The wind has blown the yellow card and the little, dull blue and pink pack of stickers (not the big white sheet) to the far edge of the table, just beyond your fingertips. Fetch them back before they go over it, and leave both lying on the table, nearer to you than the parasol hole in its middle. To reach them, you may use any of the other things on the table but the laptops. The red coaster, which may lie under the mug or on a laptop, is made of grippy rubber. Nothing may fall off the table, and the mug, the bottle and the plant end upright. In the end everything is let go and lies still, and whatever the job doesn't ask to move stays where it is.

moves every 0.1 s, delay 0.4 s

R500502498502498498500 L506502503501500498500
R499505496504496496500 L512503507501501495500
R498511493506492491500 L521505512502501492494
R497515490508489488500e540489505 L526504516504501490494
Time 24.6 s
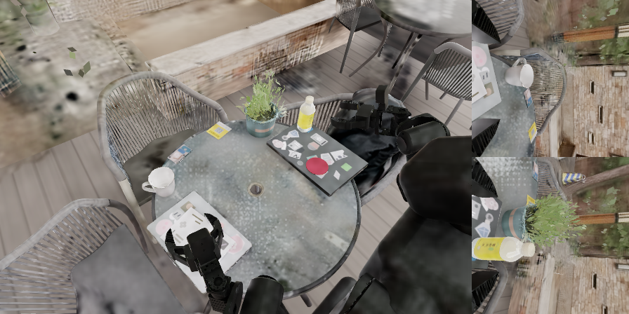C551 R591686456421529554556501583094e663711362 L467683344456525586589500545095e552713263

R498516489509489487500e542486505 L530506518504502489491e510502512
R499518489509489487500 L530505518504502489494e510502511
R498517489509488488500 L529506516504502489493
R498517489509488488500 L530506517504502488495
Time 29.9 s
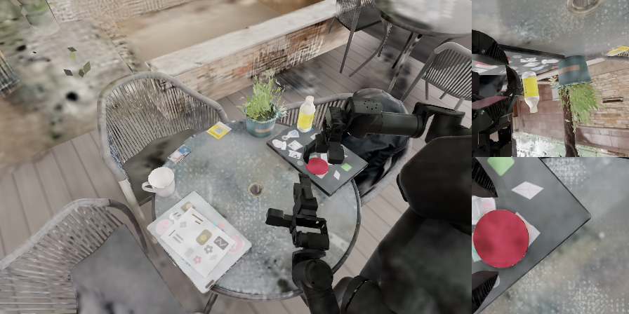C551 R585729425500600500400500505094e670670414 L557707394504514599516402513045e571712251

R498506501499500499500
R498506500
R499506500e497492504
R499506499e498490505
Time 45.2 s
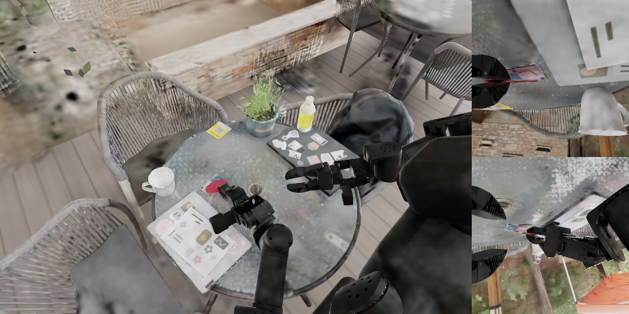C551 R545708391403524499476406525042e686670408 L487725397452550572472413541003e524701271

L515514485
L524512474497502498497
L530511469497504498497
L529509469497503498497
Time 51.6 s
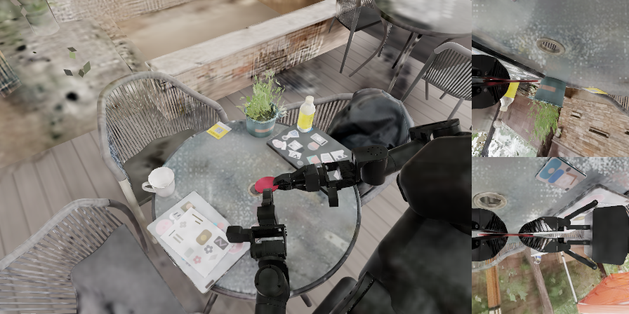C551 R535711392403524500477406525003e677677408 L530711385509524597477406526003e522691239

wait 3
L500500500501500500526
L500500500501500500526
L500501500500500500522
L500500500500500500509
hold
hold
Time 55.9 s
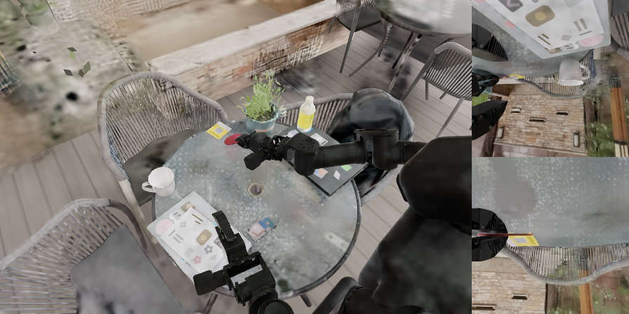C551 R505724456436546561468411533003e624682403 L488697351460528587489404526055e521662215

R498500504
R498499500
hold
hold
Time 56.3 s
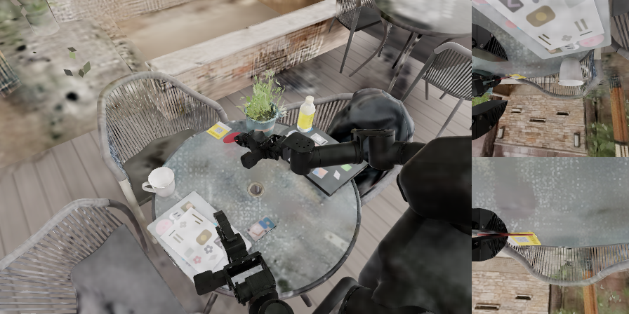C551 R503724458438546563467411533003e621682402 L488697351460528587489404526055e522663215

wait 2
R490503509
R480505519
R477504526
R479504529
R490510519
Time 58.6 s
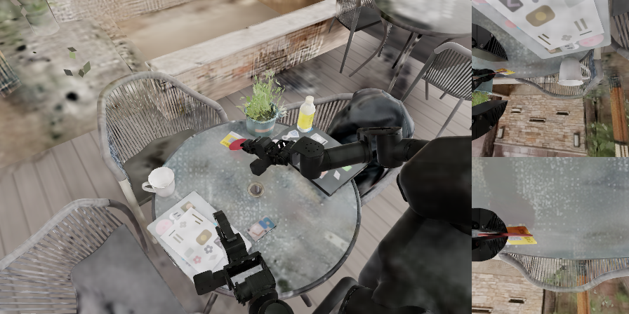C551 R511728451435548559463413532003e631682405 L488697351460528587489404526055e522663215

R529510469497496497497
R528511471497497496497
R528510471497496496497
R528510468496495496497
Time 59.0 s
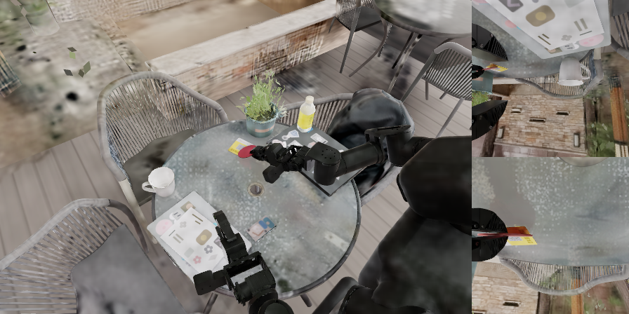C551 R521728441434551556460414532003e640683408 L488697351460528587489404526055e522663215

R528510471496496496497
R528510470497495495497
R531510470497494495497
R530510471496494495497e526498499
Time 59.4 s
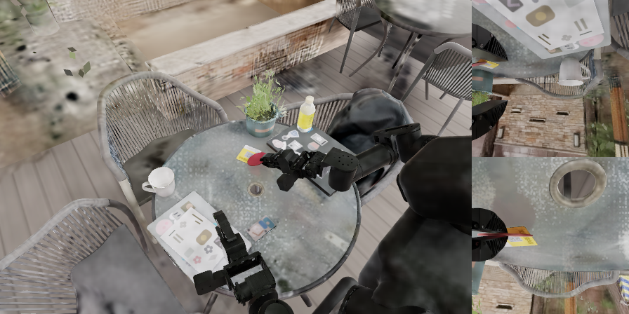C551 R530727430433553552457415531003e649682409 L488697351460528587489404526055e522663215

R529510470496494495497e525498498
R530509469496494495497
R529509471497494495497
R529509470497494495497
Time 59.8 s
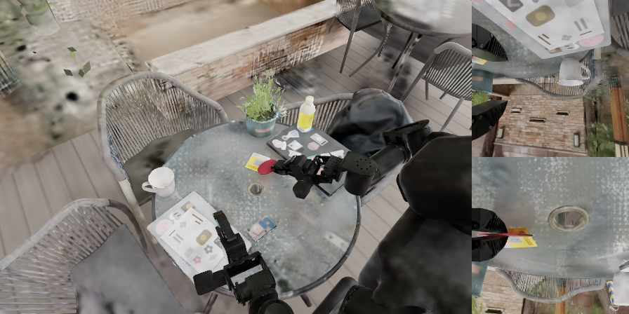C551 R540727421431556546452417530003e658680410 L488697351460528587489404526055e522663215

R529509468497494495497
R528510469497494495497
R528510469497494495497
R529509467497494495497
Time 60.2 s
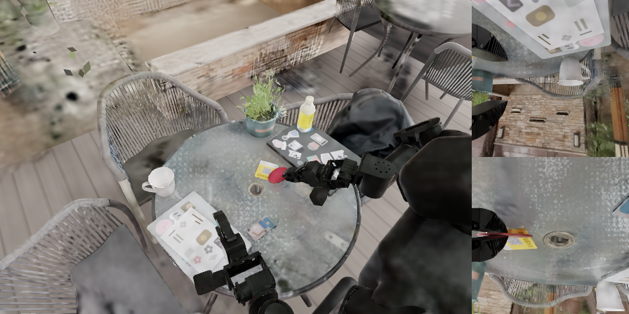C551 R550727411430559539447419527003e667678410 L488697351460528587489404526055e522663215

R527509468497495495497
R527510468497495495497
R528510467497495495497
R522510476497497496497e514502492
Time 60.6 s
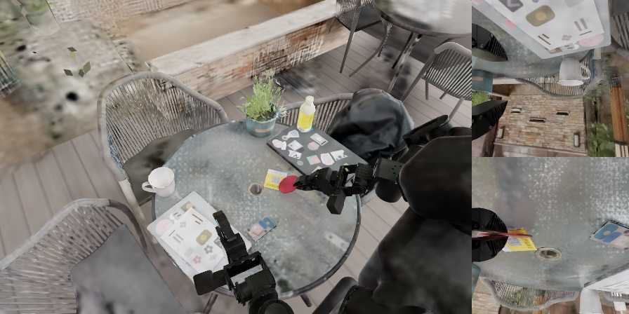C551 R559726400428562533443421524004e674675410 L488697351460528587489404526055e522663215

R513495488498499496497e509500496
R507479495498500496497
R506471503501503505497
R506467511505505513497
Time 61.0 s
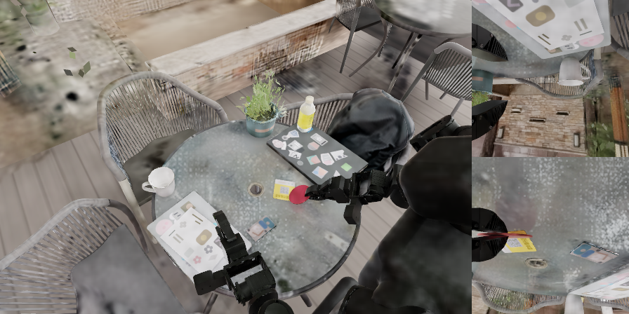C551 R567726389428564527440423521004e679674408 L488697351460528587489404526055e522663215

R515482517504506511498
R517487524504506510498
R512492518502504505498
R510498519501502502498
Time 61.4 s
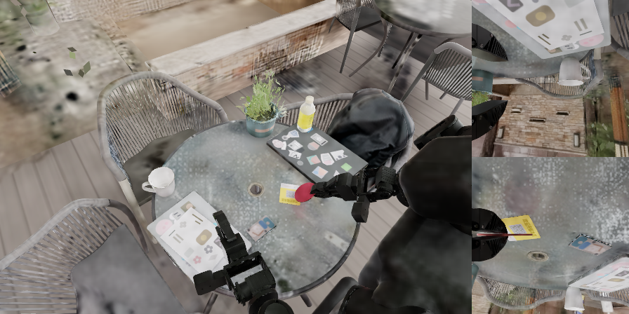C551 R570717389427561530443421522003e683672407 L488697351460528587489404526055e522663215

R511500528502501503498
R510499524502501502498
R509499524502502502498
R511502528502501503498
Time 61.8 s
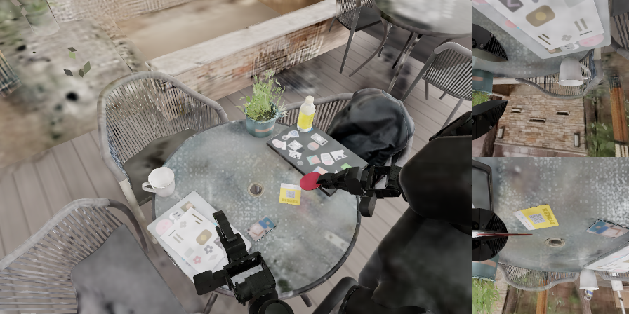C551 R575713396423552537453415522003e692666405 L488697351460528587489404526055e522663215

R510501524502501502498
R508500522502501501498
R507500520501501502498
R508500523502502502498
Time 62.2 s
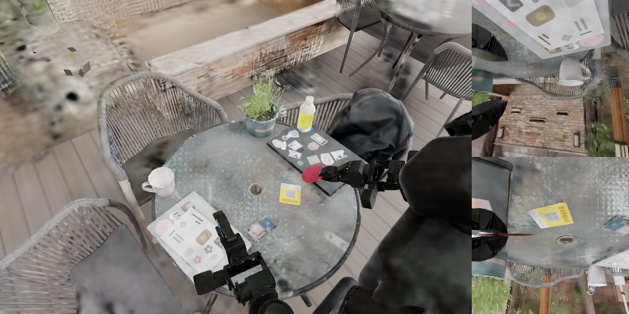C551 R579714405421549538456413521003e698655405 L488697351460528587489404526055e522663215

R505499516
R504499513
R504499512502500501498
R504499511
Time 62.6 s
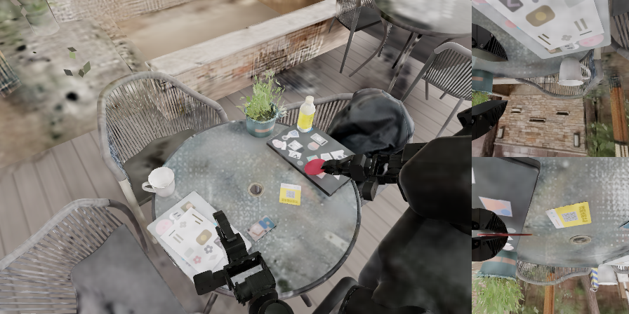C551 R583715414421547540459411521003e702647403 L488697351460528587489404526055e522663215

R503500509
R502499509501501501498
R503499509
R503500508
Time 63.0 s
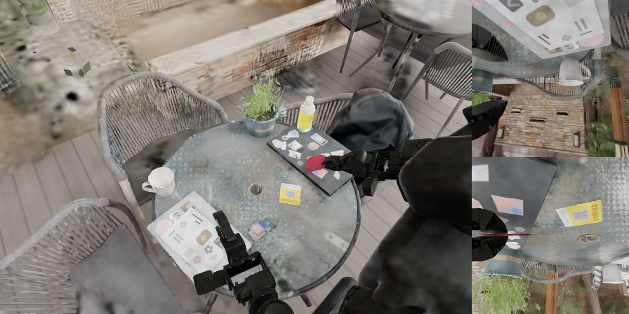C551 R585716419421545541460411520003e703644403 L488697351460528587489404526055e522663215

R502499507
R500498504
R500498502
R500498501
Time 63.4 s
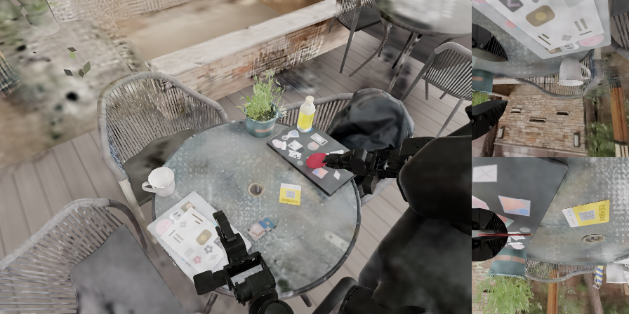C551 R586716421421545542460410520003e704643402 L488697351460528587489404526055e522663215

R500498501
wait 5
R499506499
R499512499500500501498
R500516498
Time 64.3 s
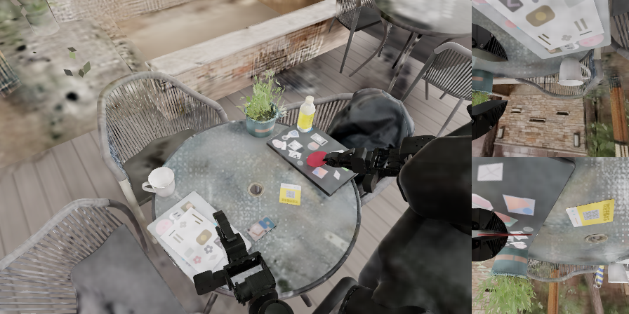C551 R587716423421544542460410519003e704642402 L488697351460528587489404526055e522663215

R501516498
R501510498499500500518
R501505499499500500518
R501503499500500499516
R501502499500500499507
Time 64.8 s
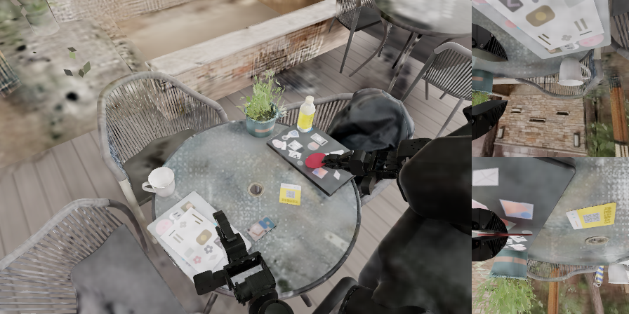C551 R586719423420543542462410519003e703645403 L488697351460528587489404526055e522663215

R501502498
R501502497
R501502498
hold
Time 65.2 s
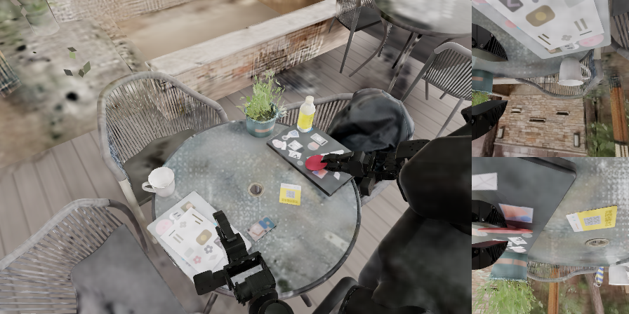C551 R586721423420543542462410519019e703646403 L488697351460528587489404526055e522663215

R505501498499500499500
R509501495499500497500
R514501493498501496500
R516500491498500496500
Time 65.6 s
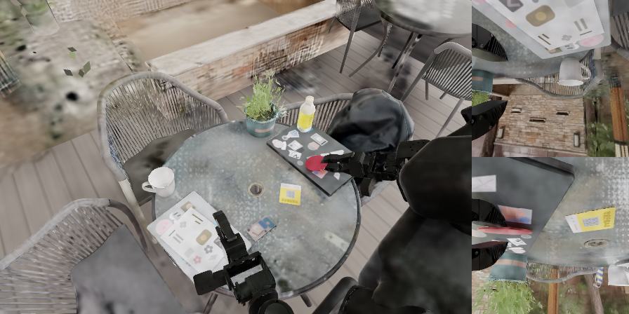C551 R586721423420543542461410519020e703645403 L488697351460528587489404526055e522663215

R515501492498500496500
R513501493498500496500
R508493497500500500508
R505487500501500503508
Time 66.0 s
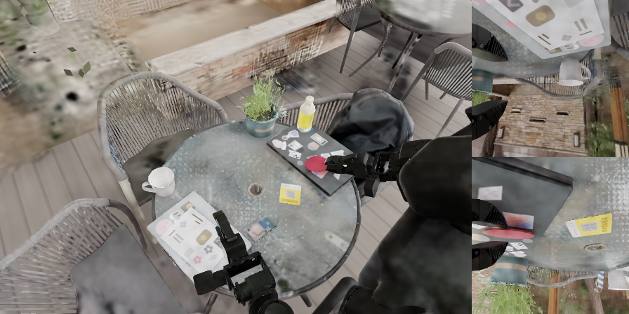C551 R590721420422547541458412521020e705642402 L488697351460528587489404526055e522663215

R504476501503500506518
R504466502505500509514
R505463502505500510521
R505464502505500509515
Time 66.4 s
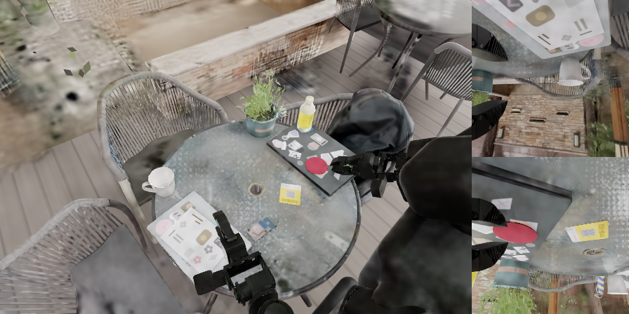C551 R594720418423549541456413523024e707637399 L488697351460528587489404526055e522663215

R504472502504500507515
R503480502503500505509
R502490502501500502505
R500496501
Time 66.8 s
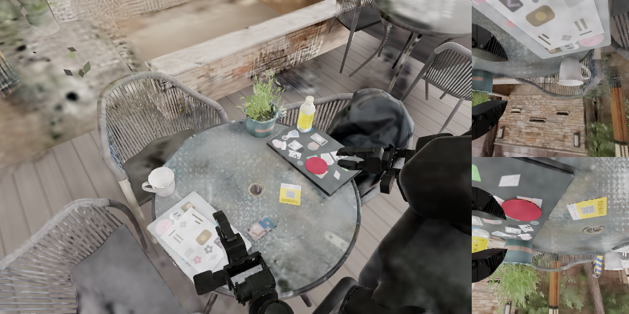C551 R596707419418537543468407517044e710629395 L488697351460528587489404526055e522663215

Re497498503
Re497498504
hold
hold
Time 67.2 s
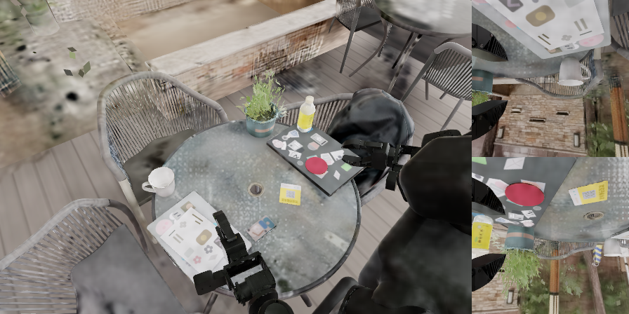C551 R597700419416531544473405514056e711624392 L488697351460528587489404526055e522663215

hold
hold
hold
hold
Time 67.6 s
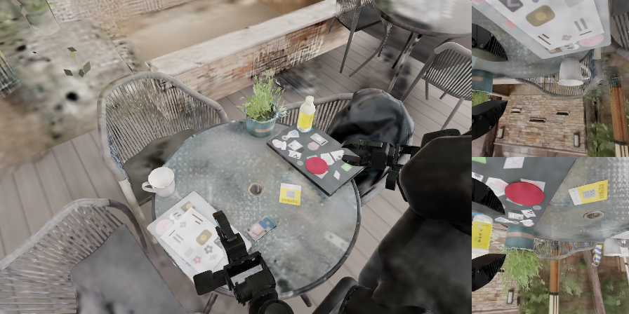C551 R597700420416531544473405514056e711623392 L488697351460528587489404526055e522663215

hold
hold
hold
hold
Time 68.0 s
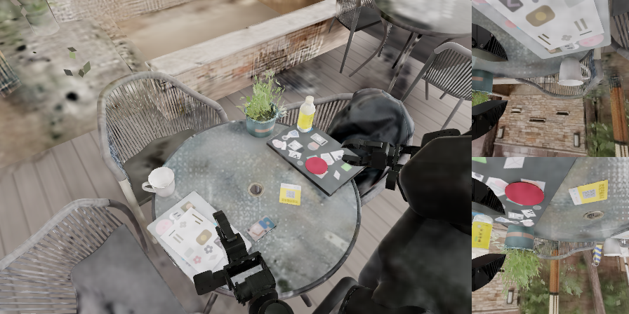C551 R597700420416531544473405514056e711623392 L488697351460528587489404526055e522663215

hold
hold
hold
hold
